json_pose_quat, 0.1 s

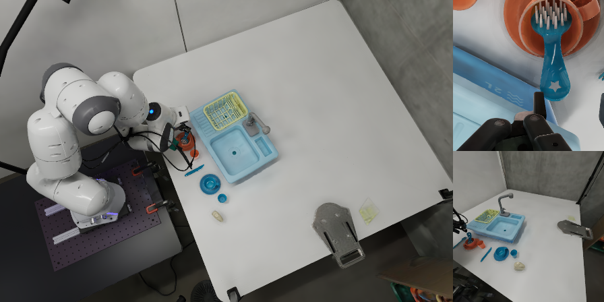R 402 185 120, 23 10 -97, -59 81 -6, 45. Camera 380 -343 1449, 11 25 -96, 91 -42 0
{"arm": {"position": [0.402, 0.185, 0.120], "rotation": [0.125, -0.310, 0.942, 0.010], "gripper": 0.045}}

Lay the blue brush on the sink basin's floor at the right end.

{"arm": {"position": [0.407, 0.183, 0.115], "rotation": [0.128, -0.322, 0.938, 0.009], "gripper": 0.044}}
